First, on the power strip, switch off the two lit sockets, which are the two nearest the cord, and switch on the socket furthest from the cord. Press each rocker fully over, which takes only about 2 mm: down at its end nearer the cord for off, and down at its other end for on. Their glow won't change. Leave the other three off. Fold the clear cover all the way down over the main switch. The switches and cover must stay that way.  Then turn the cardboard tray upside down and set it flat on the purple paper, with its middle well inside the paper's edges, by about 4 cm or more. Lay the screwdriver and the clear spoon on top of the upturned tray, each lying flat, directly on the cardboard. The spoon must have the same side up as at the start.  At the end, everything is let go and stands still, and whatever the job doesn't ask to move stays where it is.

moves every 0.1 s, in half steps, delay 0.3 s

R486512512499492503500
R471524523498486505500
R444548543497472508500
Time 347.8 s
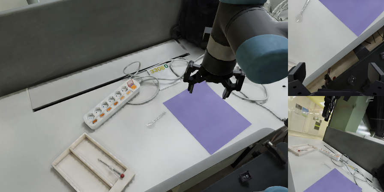C552 R549619346500600500597500476085

R427562554496464510500
R411576567495456513500
R405580570494454516500
R404582572495452515500
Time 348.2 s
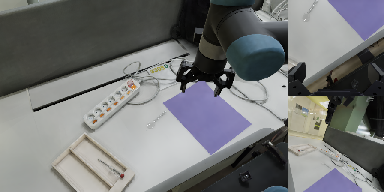C552 R542624352497600499599503486085

R404582572495452515500
R404580572495452515500
R404580570494452516500
R404580570494452516500
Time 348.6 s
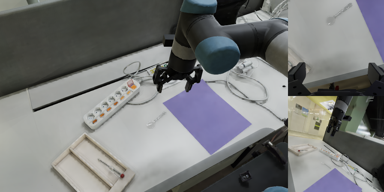C552 R526638365489599494598512515085

R404580572495452513500
R404580572495452515500
R404580572495452515500
R410576565495456515500
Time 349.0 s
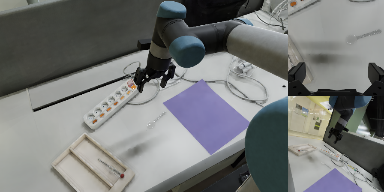C552 R509652378482597486588522543085

R416572563495458513500
R439556545495468509500
R455542532496476506500
R479520511499490503500
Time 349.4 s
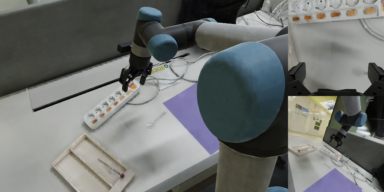C552 R492666392479595478570530565085

R490510502
R500504494
R500504496
R500502496
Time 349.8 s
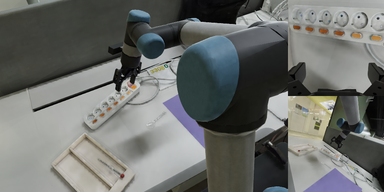C552 R484672397478594474559534573085

R498502496
R500502496
hold
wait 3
R493522509498502501500
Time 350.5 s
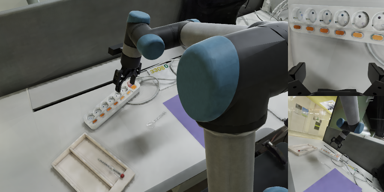C552 R484672397478594474559534573085

R487544516498506501500
R476580532500510500500
R471600540499512498500
R475594534499510498500
R485572521500506500500
R495546509
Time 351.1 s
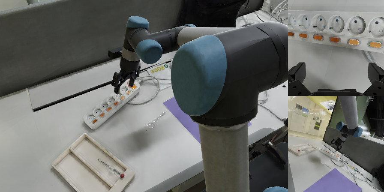C552 R482681400477594474562535570085

R498538505
R501530502
R500530500
R502522499
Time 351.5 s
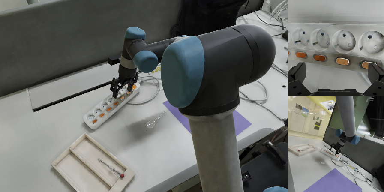C552 R479693404476594475565534568085

R502514499
R502488499
R499470498
R492462492
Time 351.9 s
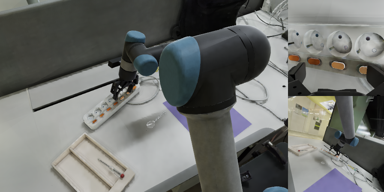C552 R479697404476594475565534568085

R486468486
R468480470
R456492456
R462508461
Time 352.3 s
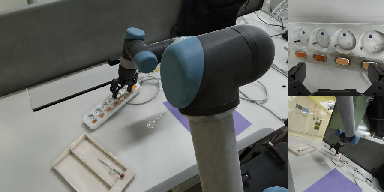C552 R479693403476594475565534568085

R481518480
R494524496
R497528499
R500530500
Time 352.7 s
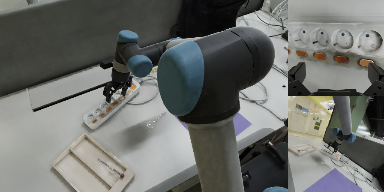C552 R473692397476594475565534568085

R500530500
R500520500
R500512500
R501488497
